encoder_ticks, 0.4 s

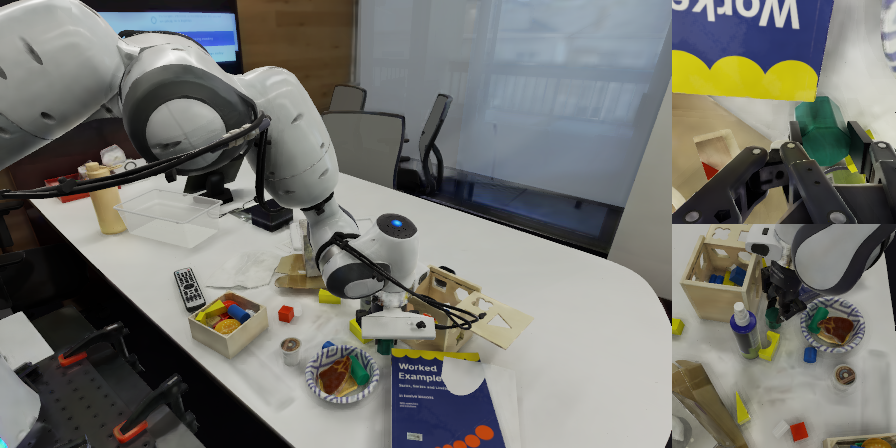R joints -34 64 12 -93 6 163 -72, 635 -228 39, 20 14 -97, -60 80 -1, 38. Camera 39 -579 669, 69 57 -44, 63 -77 -1
1661,2779,2190,992,2111,3899,1225,38

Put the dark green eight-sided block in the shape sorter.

1645,2667,2202,900,2117,3876,1234,0
